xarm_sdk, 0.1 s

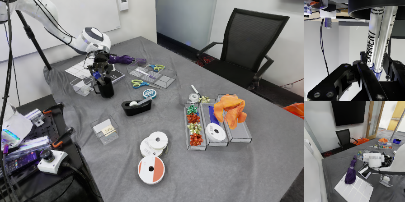R 426 21 165, -50 -85 -20, 86 -50 -3, 31. Camera 268 -724 632, 39 62 -68, 82 -57 -6
arm.set_servo_cartesian([426.0, 20.8, 165.1, -172.8, 78.5, 67.0])
arm.set_gripper_position(293)

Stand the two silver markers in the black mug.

arm.set_servo_cartesian([432.7, 25.9, 146.4, -180.4, 77.7, 59.5])
arm.set_gripper_position(3)
